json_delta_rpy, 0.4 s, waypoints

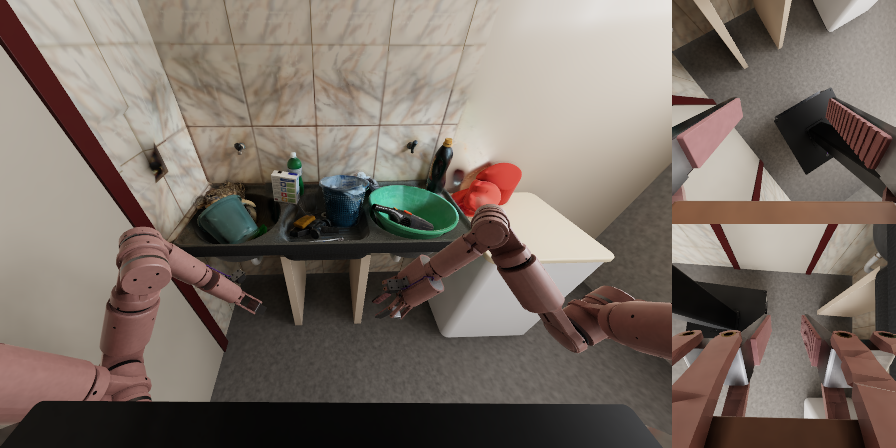R 387 -118 269, 7 48 -88, 99 8 12, 32. L 401 227 254, 23 -28 -93, -49 -86 13, 81. Base. Camera 56 -1 824, 77 0 -63, 0 -100 0

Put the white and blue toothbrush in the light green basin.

{"right": {"position": {"x": 0.0, "y": 0.0, "z": 0.1}, "rotation": {"roll": 0.4, "pitch": 0.3, "yaw": -0.1}, "grip": 0.39}, "left": {"rotation": {"roll": 0.1, "pitch": -0.3, "yaw": 0.3}}, "base": {"forward": 19.1, "left": 2.1, "turn_left": -0.1}}
